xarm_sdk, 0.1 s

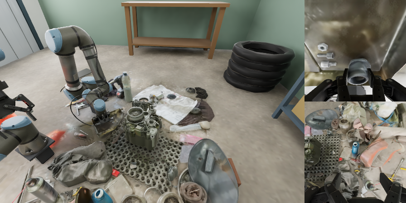R 374 -328 547, 47 1 -88, 0 -100 -1, 87. L 154 161 55, -40 23 -89, -51 -86 0, 46. Camera 932 -418 926, -35 71 -61, 90 45 0
right.set_servo_cartesian([373.9, -328.3, 547.0, -179.3, -27.9, -0.6])
right.set_gripper_position(844)
left.set_servo_cartesian([154.2, 160.8, 54.8, 179.9, 27.5, -30.5])
left.set_gripper_position(444)

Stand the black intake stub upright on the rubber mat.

left.set_servo_cartesian([165.4, 152.0, 107.1, 180.0, 27.3, -30.6])
left.set_gripper_position(50)
